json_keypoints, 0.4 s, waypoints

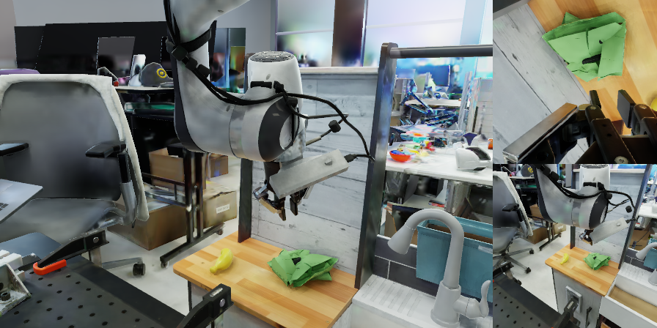R 691 -3 171, 40 13 -91, -81 51 -29, 22. Camera 91 -365 460, 76 60 -26, 62 -78 0
{"arm": {"points": [642.9, -18.3, 280.2, 708.1, -13.6, 177.4, 674.1, 7.8, 165.4]}}

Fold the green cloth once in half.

{"arm": {"points": [640.2, -17.8, 297.9, 707.6, -14.6, 196.5, 673.8, 6.6, 183.4]}}
